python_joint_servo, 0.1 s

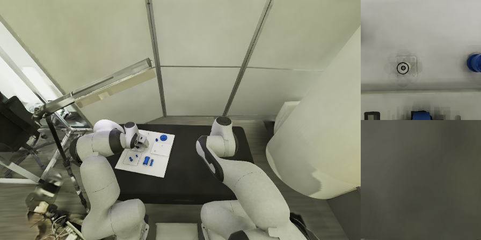R joints 1 -38 1 -159 1 121 45, 332 -240 307, 1 0 -100, 2 -100 0, 78. L joints 16 33 -9 -125 16 157 52, 547 303 30, 0 2 -100, -24 -97 -2, 11. Camera -121 -32 1116, 66 -2 -75, -3 -100 0
right.servo_j([0.017, -0.668, 0.017, -2.770, 0.011, 2.114, 0.790])
right.gripper.move(0.078)
left.servo_j([0.276, 0.571, -0.157, -2.182, 0.273, 2.735, 0.916])
left.gripper.move(0.011)

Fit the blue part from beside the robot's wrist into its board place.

left.servo_j([0.306, 0.571, -0.182, -2.182, 0.241, 2.732, 0.945])
left.gripper.move(0.026)
